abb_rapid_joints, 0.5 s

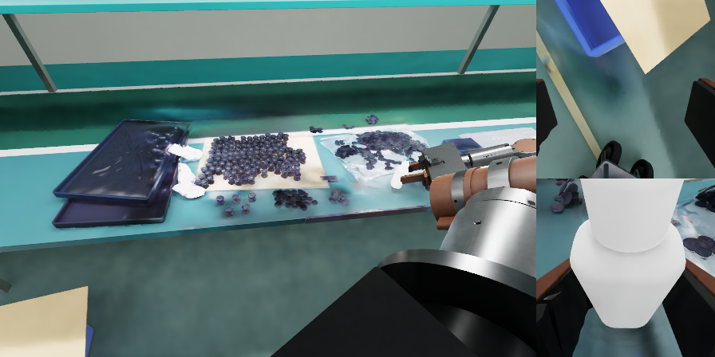R joints 44 -53 -20 -77 116 91 -87, 364 -728 57, 65 57 -50, 66 -75 0, 37. L joints -113 -107 73 -119 24 121 -25, 563 459 -34, 24 2 -97, 64 -76 15, 72. Torso joints 348. Base. Head -35 43. Camera 138 -45 582, 59 -43 -68, -58 -81 0
T_ROB_R: MoveAbsJ [43.9,-53.0,-19.8,-77.4,116.0,90.6,-87.2], vmax, fine, tool0;
T_ROB_R: g_MoveTo 36.8;
T_ROB_L: MoveAbsJ [-113.2,-106.8,72.9,-119.5,24.3,120.9,-24.9], vmax, fine, tool0;
T_ROB_L: g_MoveTo 71.8;
Set_torso [348.1];
Set_base [0.0,0.0,0.0];
Set_head [-35.4,42.9];

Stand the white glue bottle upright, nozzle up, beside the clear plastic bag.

T_ROB_R: MoveAbsJ [44.8,-53.2,-20.9,-76.2,115.4,90.6,-88.4], vmax, fine, tool0;
T_ROB_R: g_MoveTo 58.3;
Set_head [-35.3,42.9];
